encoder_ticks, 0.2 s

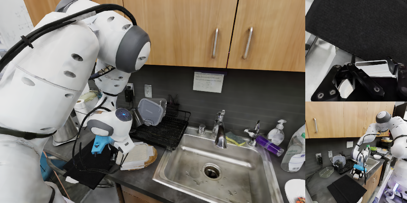R joints -35 40 45 -147 70 185 -6, 375 114 180, 5 40 -91, 89 40 22, 68. Camera -61 -336 808, 81 36 -46, 38 -93 -6
1647,2507,2563,380,2846,4150,1982,68

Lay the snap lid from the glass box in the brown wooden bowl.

1648,2505,2562,379,2845,4148,1982,29
